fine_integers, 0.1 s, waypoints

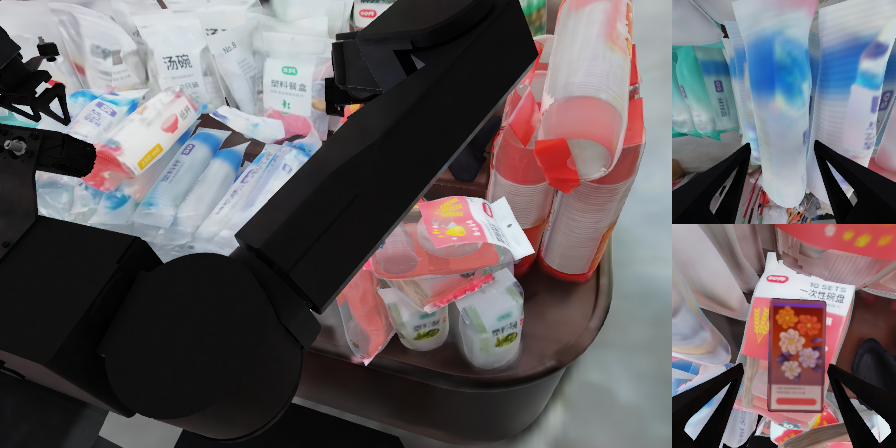R 592 -117 395, 40 12 -91, 27 -96 0, 96. L 388 468 474, 6 0 -100, 2 -100 0, 75. Camera -95 -396 966, 55 33 -77, 33 -93 -16
59181,-11654,39527,-29805,-4164,-6525,9600,38782,46812,47397,-31385,-241,-886,7539

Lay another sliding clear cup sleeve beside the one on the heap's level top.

57910,-12399,45780,-29798,-3932,-6898,9560,39124,46916,53217,-31361,-285,-1185,7626
